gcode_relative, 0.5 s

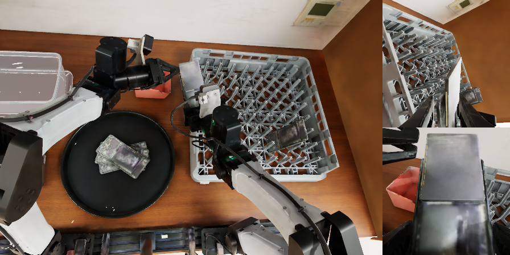R 385 -129 183, 91 24 -35, 28 -96 6, 73. L 450 -54 224, 40 -88 -25, -32 -39 86, 24. Camera 48 -12 760, 39 -15 -91, -3 -99 15

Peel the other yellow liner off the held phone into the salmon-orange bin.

T1 G91 G1 X0.0 Y0.0 Z0.0 A0.0 B0.0 C0.0 S53.6
T2 G91 G1 X4.2 Y-7.0 Z-1.3 A0.0 B0.2 C0.1 S25.3
